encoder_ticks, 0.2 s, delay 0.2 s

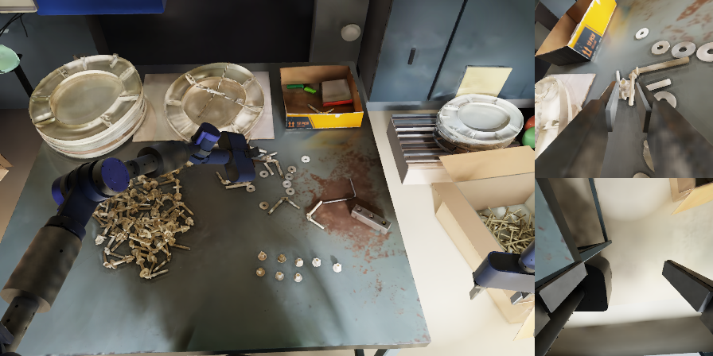R joints 119 -70 -68 -105 12 139 -4, 420 -464 117, 1 1 -100, 1 -100 -1, 90. L joints 5 74 57 -33 149 19 115, 853 170 49, 60 -51 -62, -80 -40 -45, 19. Camera -71 23 1086, 63 9 -77, 13 -99 0
3401,1256,1274,856,2190,3627,1999,90,2105,2885,2693,1674,3746,2267,3357,19

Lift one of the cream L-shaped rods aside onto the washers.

3401,1256,1274,856,2190,3627,1999,90,2128,2916,2739,1745,3709,2303,3341,17
